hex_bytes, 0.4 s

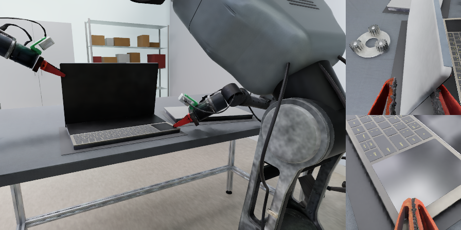R 16 227 796, -87 49 3, 4 1 100, 0. L -384 43 790, 71 49 51, 53 11 -84, 27. Camera 254, 0 23 97, 100 0 0

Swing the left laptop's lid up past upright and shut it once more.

8008008008078007E4FFF7EB6CD81F7BA7F478EB85
